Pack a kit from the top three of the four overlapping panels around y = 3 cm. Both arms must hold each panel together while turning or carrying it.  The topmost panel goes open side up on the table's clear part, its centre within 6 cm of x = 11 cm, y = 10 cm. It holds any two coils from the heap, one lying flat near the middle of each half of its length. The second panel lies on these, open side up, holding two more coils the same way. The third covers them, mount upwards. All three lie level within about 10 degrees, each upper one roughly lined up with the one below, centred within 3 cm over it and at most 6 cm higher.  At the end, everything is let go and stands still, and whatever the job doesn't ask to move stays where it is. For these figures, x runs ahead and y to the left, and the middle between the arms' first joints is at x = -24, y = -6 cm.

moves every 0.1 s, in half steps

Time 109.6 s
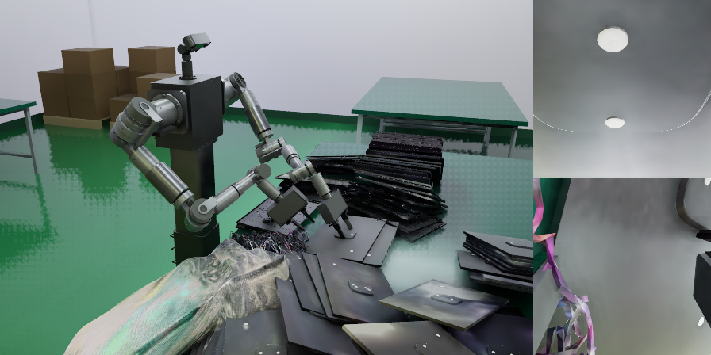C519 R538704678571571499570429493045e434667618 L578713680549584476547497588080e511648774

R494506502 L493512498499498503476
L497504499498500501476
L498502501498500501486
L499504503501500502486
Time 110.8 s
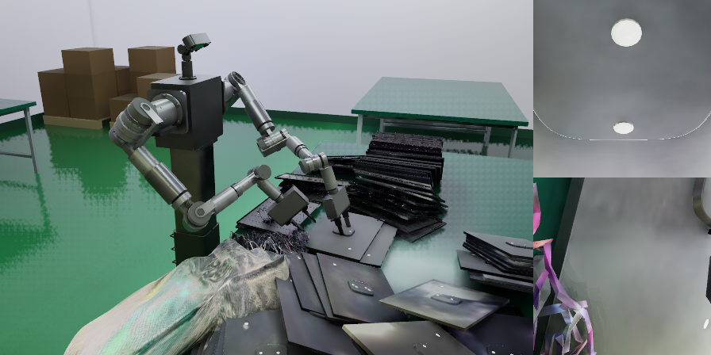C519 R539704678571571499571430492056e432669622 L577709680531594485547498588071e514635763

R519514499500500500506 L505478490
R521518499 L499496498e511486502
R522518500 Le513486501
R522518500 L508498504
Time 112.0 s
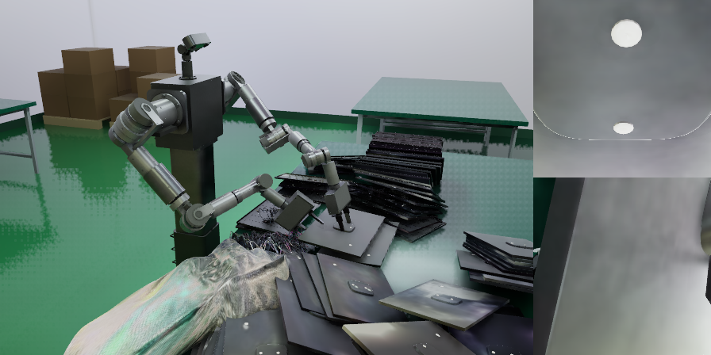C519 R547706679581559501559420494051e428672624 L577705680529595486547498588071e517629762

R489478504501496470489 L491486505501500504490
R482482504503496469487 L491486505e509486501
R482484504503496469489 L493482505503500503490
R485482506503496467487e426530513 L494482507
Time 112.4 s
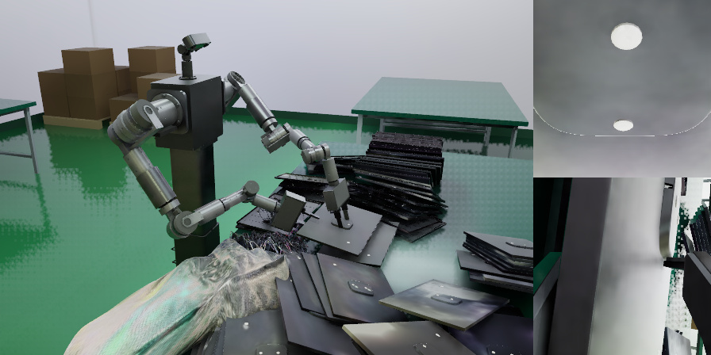C519 R545700681593537505537407493035e416677622 L575701681527596488546499589071e518629763

R482484504503496469490e424528524 L491482504501502504490
R483484506505498468487 L491484505502502506490
R483486506506498470490 L493484505
R484500504503500486485 L495486504
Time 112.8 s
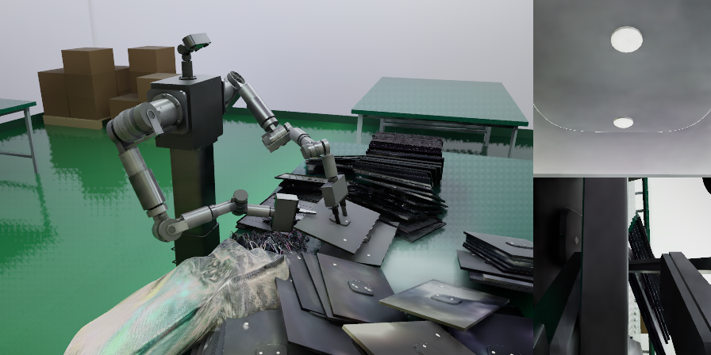C519 R544694681599514507515402491022e403681628 L572698682524596489547499588071e519628764

R489508504502500499487 L494490502
R480476520503492501500 L484472515
R468450533502484499500 L469452526
R452440542501482497500 L457446544
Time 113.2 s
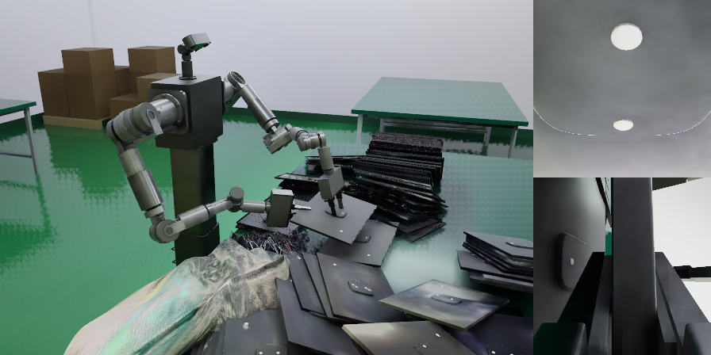C519 R538688687598513515515402490009e401681624 L567690687524596489546498589071e521632769

R439436553503480497500 L444440551
R435432561503480497500 L441446558
R434434559501482497500 L439444555
R435432561503480497500 L440444557
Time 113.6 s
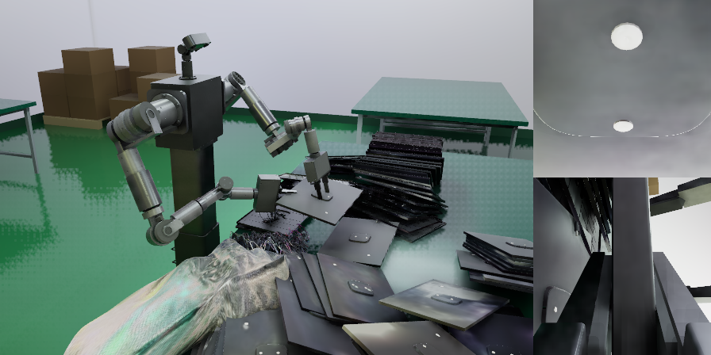C519 R524675700595512529515402490009e401680617 L554677699524597489546499589071e522638777

R435434561504480499500 L439440553
R463462533502490499500e492502501 L466468528
R492488507e485506512 L494496500
L502502499
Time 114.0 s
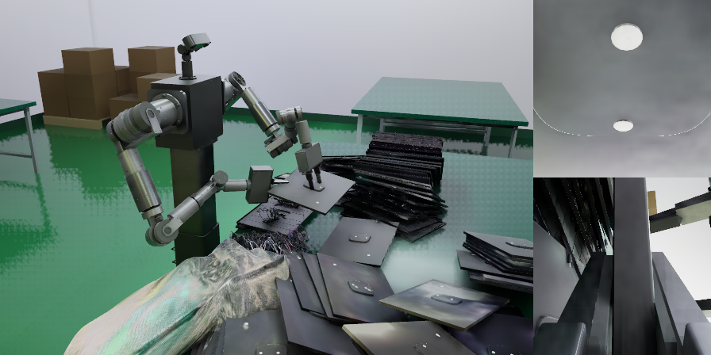C519 R517668706593511535515402491009e401680615 L548670704524596488547500588071e522640780

hold
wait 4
R492504507500498500500 L491506505
R483506517502494499500 L483510513
R479508518503494501500 L482512513501502502490
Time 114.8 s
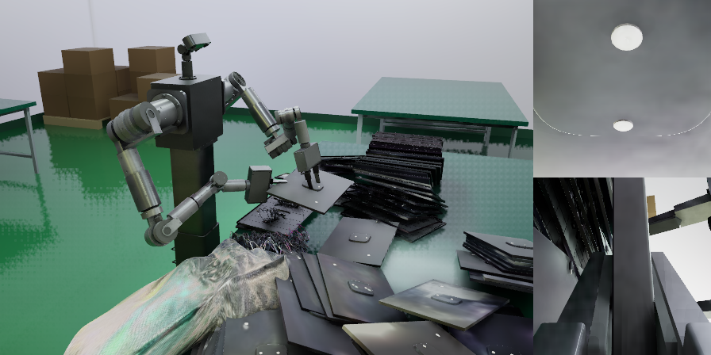C519 R515669708592511537515402491009e399680616 L546671706524596488547500589071e521642781

R478510517503496501500e471508515 L480512514
R479508518503494501500e468508518 L480512516
R479510518503496503500 L480514516501502504490
R480510516501496502500 L480514516
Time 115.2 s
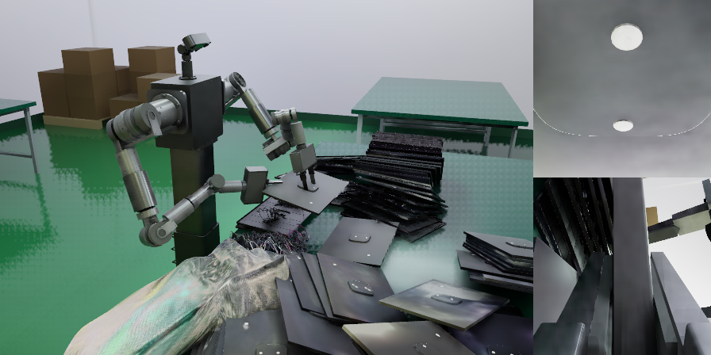C519 R511670712590511541516402490010e395682618 L542673710522597488547501588071e520646784

R483506513 L486510509
R485506512503496501500 L486510509e486516497
R483510517503494501500e476504511 L483514513503502503490e482520498
R481512518503494503500e471506515 L479518512504502505490
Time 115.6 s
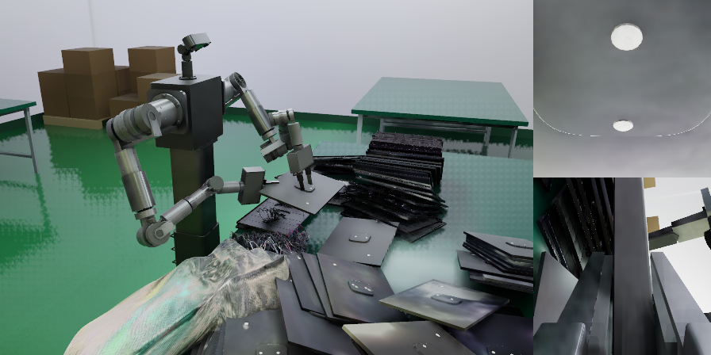C519 R507672715589511545517402491009e392682618 L538675713521597488547500588071e517649785

R480512516503496503500 L482516513
R478512517503496503500 L480514514
R478512517503496503500 L480516514503502503490
R479510518503496503500 L480518516
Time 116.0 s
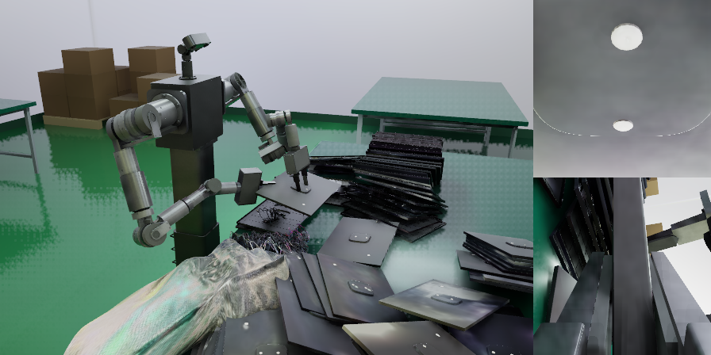C519 R503674719587512548519402489010e389683620 L534678716520597489546501589071e515652787

R485508512 L486512509
R486510514503496501500 L486514509501504504490
R482512515503494501500 L485518510
R480514516503494501500e478502508 L483520513e480520503
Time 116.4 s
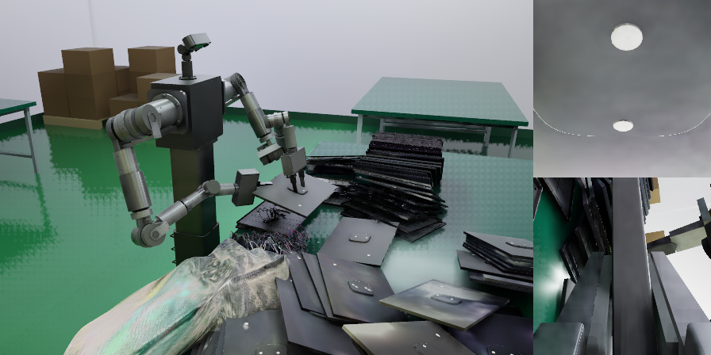C519 R500676722585511551520403489010e387683620 L531680719519598489546501589071e513655790

R480516516503494503500e474502512 L482520513503502503490e477520502
R480518516504496505500 L479520512504502505490
R482514515503496501500 L482520513
R481512518503496501500 L482520513
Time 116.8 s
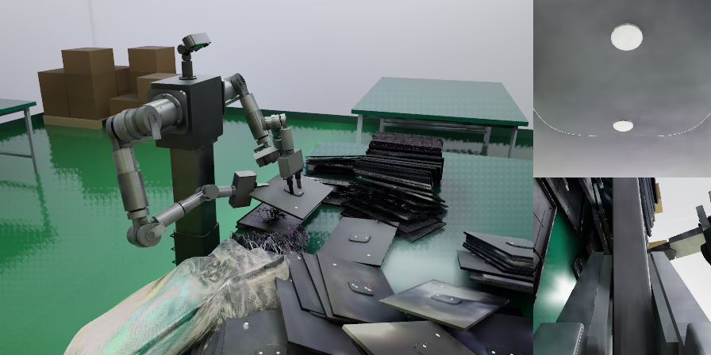C519 R496679725583512554521403488010e383683621 L528684723517598490546501589071e510659791

R484512515 L487516511
R485514512501496502500 L486518509503504503490
R483516513503494501500 L485522512e478518504
R482516515503494501500 L483522513e474522505
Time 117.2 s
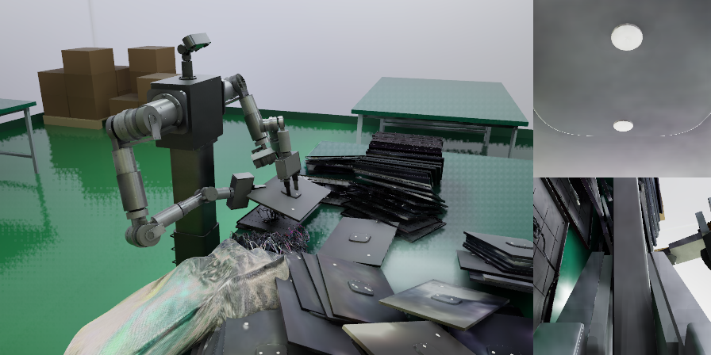C519 R493682728581512557522403488010e382683621 L525687725516598490546501589071e506663794

R482518515503496501500e483500506 L480522510
R482518515503496501500e482500509 L481522511
R482520515503494503500 L483522513
R482518515 L483524513503502503490
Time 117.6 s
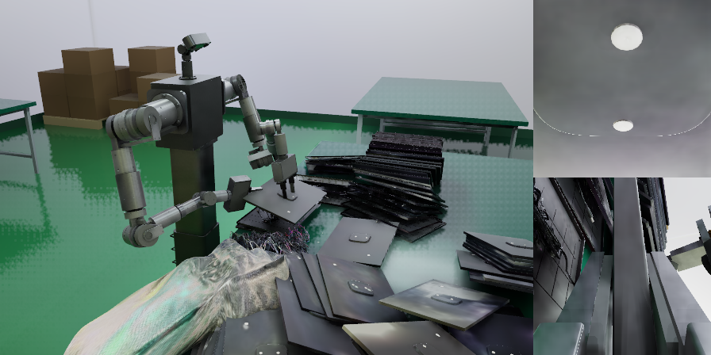C519 R489686732579511560524404487010e379683622 L521691728516598491546501589071e503666797

R485514512500496500500e488500507 L485520510e471520502
R485516512 L486520509e467522502
R485520512503496501500 L482522509
R482520515503494501500 L483524511
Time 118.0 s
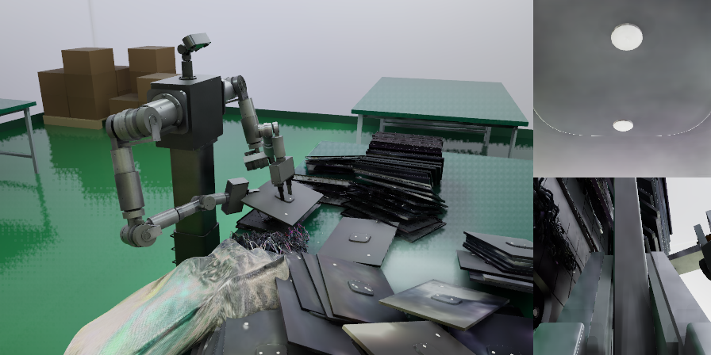C519 R486689734577511563524404487010e377683623 L518695731515598491546501589071e497670799

R484520515 L485524510
R484520515502496499500 L485524510e467520508
R482518515502494499500 L483524513e460522507
R482520513501494502500 L480524510
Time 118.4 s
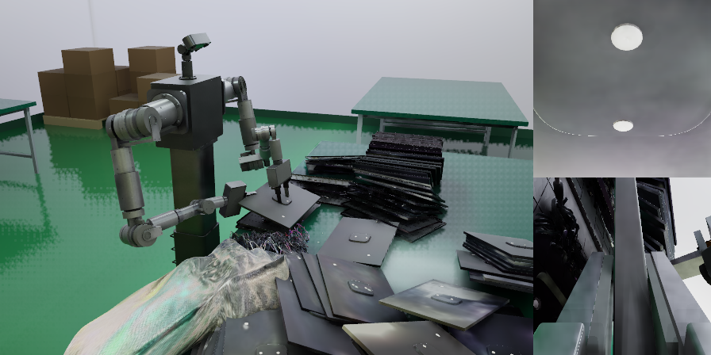C519 R483693737575510565524404488010e377683622 L515699735515598491545501589071e491674802

R483518513502496499500 L482522509
R491520510495494504505 L489520506499504498490
R496520508486492509505 L494518500499506496490e462518506
R502514506483492506510 L496518500499502496490e452518499
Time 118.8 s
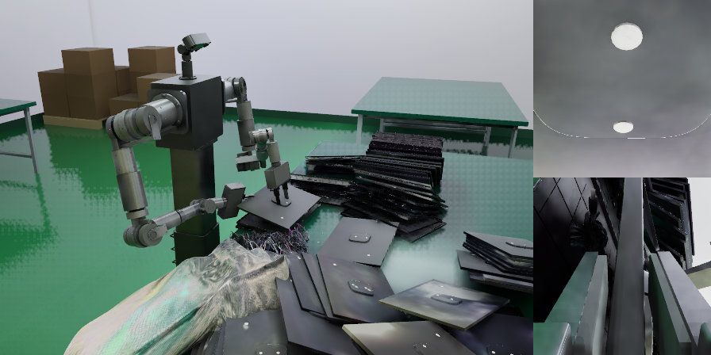C519 R480698740571517568529404494017e382683619 L515702736518598490547500588071e487676805

R502514506485492506509e544498486 L490518495497500497490
R500512504484492508508e534498489 L492516496498502494490
R498512501484494508505 L495514498500502494490e465512503
R498508501483494506506 L496512500500502494490e456514497
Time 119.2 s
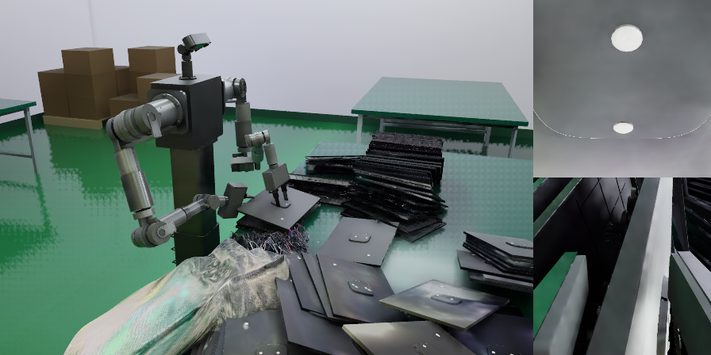C519 R480701740567529569534406506028e389682617 L514703736523597488546500589071e481679806

R496508501484494508505 L490514495497502497490
R496512500479492508510e525500510 L490516497496502495490
R494520500472490511509e521502522 L493518498496502491490e451514516
R488508507482488509500 L493516498499502492490e445512501
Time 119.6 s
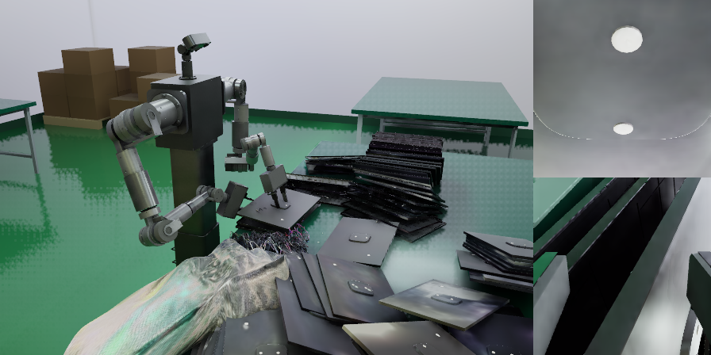C519 R477706740558547566541413526041e395682618 L514706737529594485546500589071e472681810

R480494514493486505500 L488512496
R478498510495486504500e504500505 L495508493
R477498513495486504500e490504512 L498506494499504498490e469504490
R484498508498492505500 L498504494e461504487
